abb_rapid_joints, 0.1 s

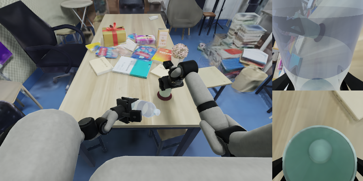R joints -13 4 -12 -99 7 76 -3, 616 -106 86, 51 14 -85, 29 -96 1, 74. L joints 11 57 -24 -126 -34 -9 -12, 459 61 100, 61 -71 -35, -56 -8 -83, 60. Torso joints 602. Base. Camera 63 60 606, 70 1 -71, 1 -100 0
T_ROB_R: MoveAbsJ [-13.1,4.1,-12.2,-98.6,7.1,75.5,-3.1], vmax, fine, tool0;
T_ROB_R: g_MoveTo 73.6;
T_ROB_L: MoveAbsJ [11.2,56.9,-23.6,-126.1,-34.2,-9.4,-12.0], vmax, fine, tool0;
T_ROB_L: g_MoveTo 60.1;
Set_torso [602.1];
Set_base [0.0,0.0,0.0];

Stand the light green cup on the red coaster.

T_ROB_R: MoveAbsJ [-12.8,4.1,-12.2,-98.1,7.1,75.0,-3.1], vmax, fine, tool0;
T_ROB_R: g_MoveTo 62.7;
T_ROB_L: g_MoveTo 50.1;
Set_base [-0.3,0.0,0.0];
